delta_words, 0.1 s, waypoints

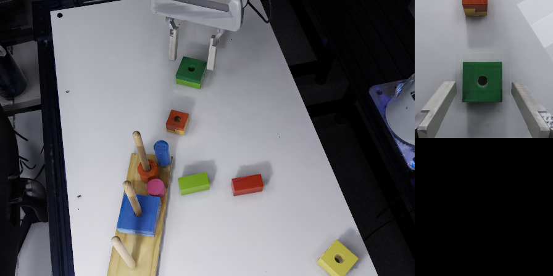R -36 766 633, -11 92 -37, -96 0 28, 77. Camera 815, 0 87 49, 100 0 0

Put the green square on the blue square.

R left 2 down 15 tipaway 0 open 2
